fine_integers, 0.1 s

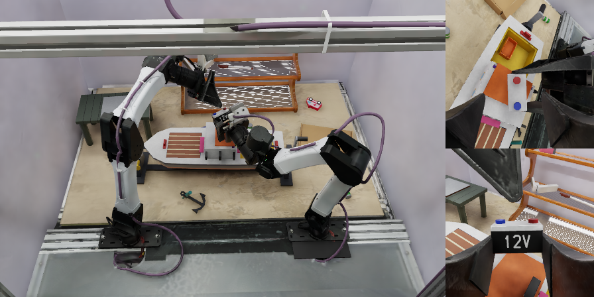R 289 -4 264, 86 48 18, 46 -88 14, 56. L 323 21 310, 6 -86 -50, -81 -34 49, 70. Camera -638 29 1172, 66 -2 -75, -4 -100 0
28942,-383,26439,-17455,-5937,-21838,5595,32281,2076,31015,19399,-9417,6197,7035

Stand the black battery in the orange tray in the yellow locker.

28944,-383,26417,-17444,-5928,-21843,1441,31837,1229,29847,19431,-9394,6155,5952
